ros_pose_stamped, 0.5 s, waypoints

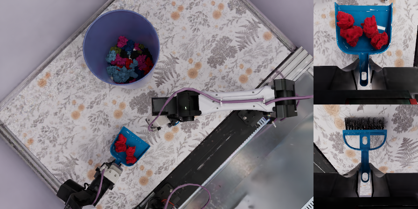R 231 -45 100, -1 15 -99, 98 -17 -3, 18. L 244 280 105, 13 -78 -61, -99 -16 0, 21. Camera 271 37 970, 3 -3 -100, -70 -72 0
right_pose: {position: {x: 0.2310, y: -0.0450, z: 0.0997}, orientation: {x: -0.764, y: -0.641, z: -0.045, w: 0.058}}
right_gripper: {position: 0.0179}
left_pose: {position: {x: 0.2443, y: 0.2804, z: 0.1053}, orientation: {x: 0.683, y: -0.583, z: 0.336, w: 0.285}}
left_gripper: {position: 0.0206}

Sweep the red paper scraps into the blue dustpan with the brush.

right_pose: {position: {x: 0.2430, y: -0.0432, z: 0.1379}, orientation: {x: -0.758, y: -0.645, z: -0.081, w: 0.053}}
right_gripper: {position: 0.0000}
left_pose: {position: {x: 0.2439, y: 0.2806, z: 0.1049}, orientation: {x: 0.683, y: -0.583, z: 0.336, w: 0.285}}
left_gripper: {position: 0.0000}
